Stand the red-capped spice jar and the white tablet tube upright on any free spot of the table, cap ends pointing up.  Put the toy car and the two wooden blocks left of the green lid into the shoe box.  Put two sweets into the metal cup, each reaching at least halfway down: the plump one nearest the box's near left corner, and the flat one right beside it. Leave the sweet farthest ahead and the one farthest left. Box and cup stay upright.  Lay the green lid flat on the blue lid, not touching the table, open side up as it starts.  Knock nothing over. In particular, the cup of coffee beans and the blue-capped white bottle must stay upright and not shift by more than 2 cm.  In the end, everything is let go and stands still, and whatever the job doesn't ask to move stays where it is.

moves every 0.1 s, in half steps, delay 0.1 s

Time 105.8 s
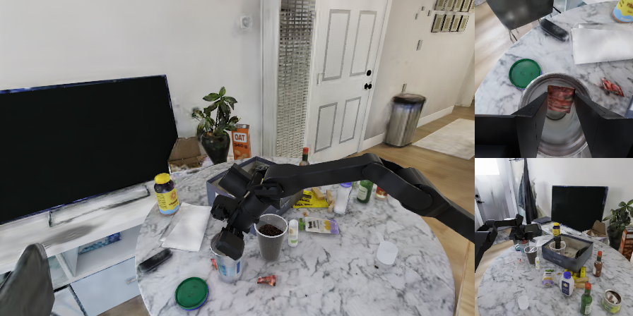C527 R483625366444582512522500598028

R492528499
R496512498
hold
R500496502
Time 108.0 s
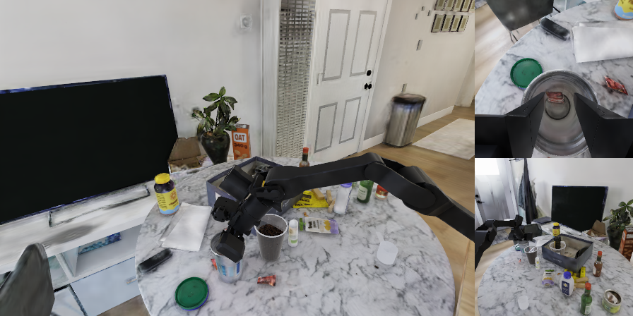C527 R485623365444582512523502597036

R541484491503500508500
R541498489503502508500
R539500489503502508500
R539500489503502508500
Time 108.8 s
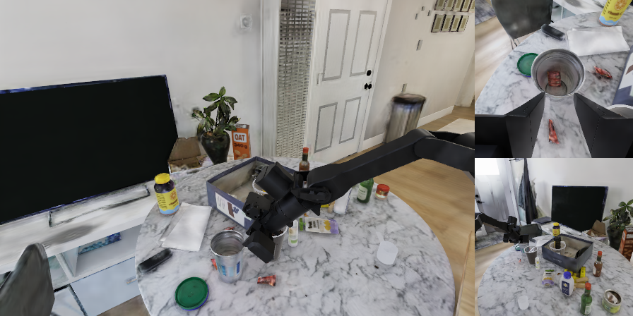C527 R502618360433573517525500597036

R552532478504500516500
R564552477504502514500
R572558476504502514500
R570562480503502512500
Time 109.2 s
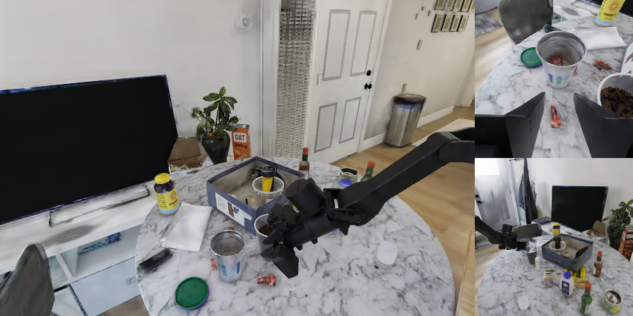C527 R512624356427566519525500597036

R564560483503502510500
R537550492503502506500
R514542498
R500522500
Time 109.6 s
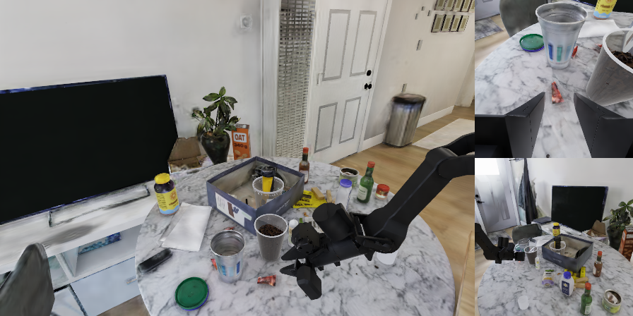C527 R522636354423561521527500596036

R500508500
hold
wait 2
R494514503500500502500
R488526503500498504500
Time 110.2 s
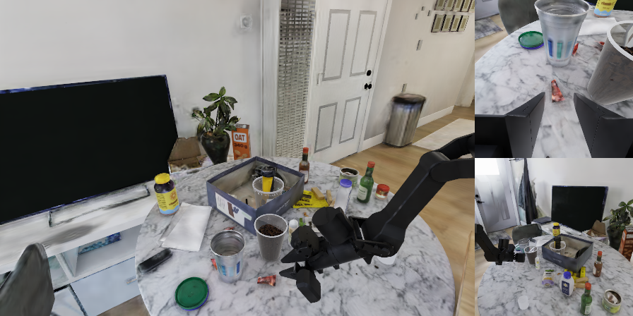C527 R522637354423560521527500596036

R479542506
R471554509500498504500
R473552507
R481546506
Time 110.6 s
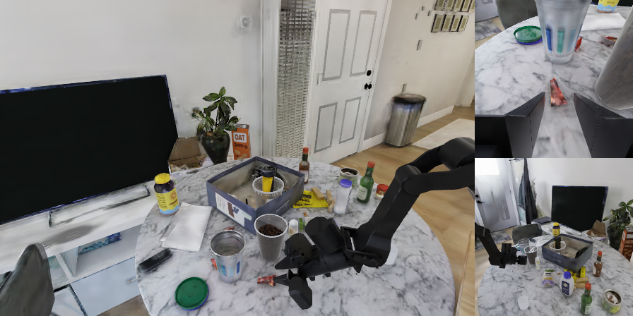C527 R517647355422558521526500597036

R486534504
R488526501
R494514501500498500464
R498504500500498500464
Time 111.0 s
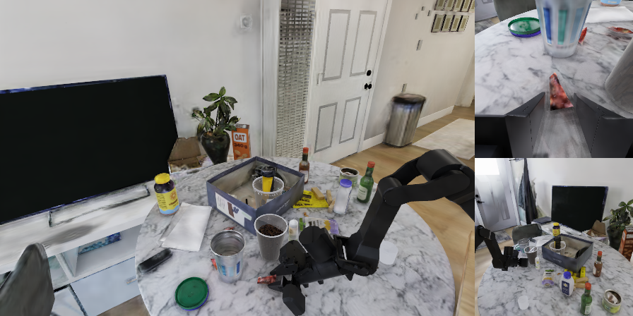C527 R515652356422558521526500597029

R500500500500500500478
R500500500500500500485
R500500500500500500485
R500500500500500500485
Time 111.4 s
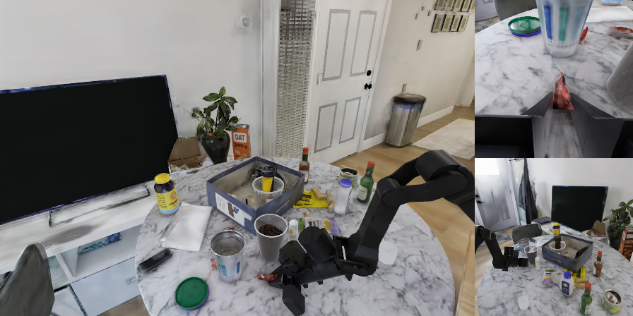C527 R515652356421558521526500597016

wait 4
R502486498498502500490
R504470496496502500490
R505446491480512502490
R509430487466522504490
R509428487452534505490
